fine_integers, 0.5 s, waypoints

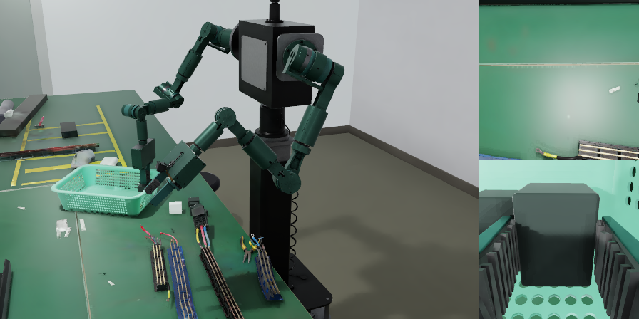R 446 -277 90, 0 -1 -100, -56 -83 1, 35. L 557 461 343, 74 0 -67, -2 -100 -2, 80. Base. Camera 792 1724 907, -34 -88 -34, -93 36 0
44611,-27704,9008,29943,-9192,-34,3486,55730,46126,34310,-28616,490,-12719,8000,0,0,0

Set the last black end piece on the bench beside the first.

44376,-27459,17215,29733,-8870,1498,2214,55712,46148,34309,-28617,492,-12719,8000,0,0,7
